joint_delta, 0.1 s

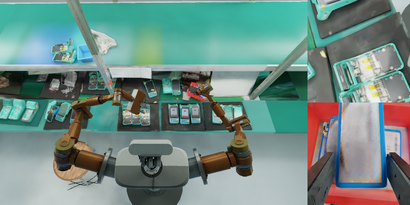R joints 137 -68 -111 -90 17 100 54, 617 -369 105, 54 -22 -81, -38 -93 0, 35. L joints 27 76 -38 -109 -67 82 22, 404 66 218, 4 -52 -86, -92 32 -23, 76. Camera -137 -21 1327, 46 2 -89, 1 -100 -1

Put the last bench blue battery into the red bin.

R490504519512488519515489 L502501504503500501501501
